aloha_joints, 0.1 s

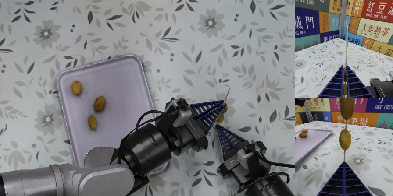R joints 13 -28 24 -89 13 -21 -63, 349 -149 38, 85 49 -20, 50 -87 0, 2. L joints -45 35 -79 -94 -82 23 -49, 376 -139 160, 51 -86 -9, -84 -52 17, 8. Camera 134 28 1151, 26 -1 -97, -3 -100 0
[-0.793, 0.603, -1.387, -1.639, -1.424, 0.407, -0.849, 0.08, 0.219, -0.494, 0.420, -1.560, 0.230, -0.362, -1.094, 0.02]

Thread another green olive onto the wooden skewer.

[-0.780, 0.595, -1.408, -1.610, -1.467, 0.402, -0.888, 0.07, 0.219, -0.494, 0.420, -1.559, 0.231, -0.362, -1.094, 0.00]
